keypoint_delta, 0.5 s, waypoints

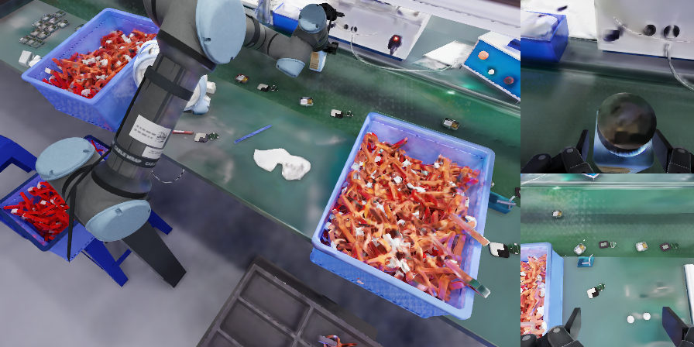R 630 289 143, 25 89 39, 85 -1 -53, 88. L 228 616 996, 27 71 65, 92 1 -39, 71. Camera 698, 0 82 57, 100 0 0

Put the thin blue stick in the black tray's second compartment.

L483454460504501498495501502
